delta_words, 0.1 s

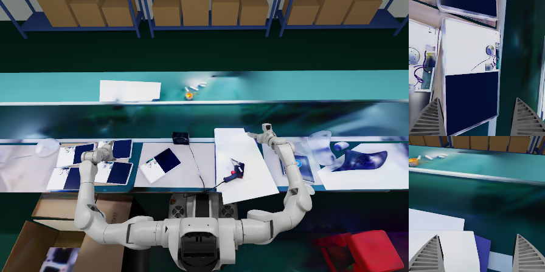R 359 1240 887, -16 65 74, 98 0 22, 119. L -629 1278 765, -5 79 61, -7 -61 79, 119. Camera 1360, -1 82 57, 100 1 0

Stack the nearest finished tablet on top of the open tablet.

R tipaway 0 open 1 L left 2 down 13 away 8 tipaway 0 open 1
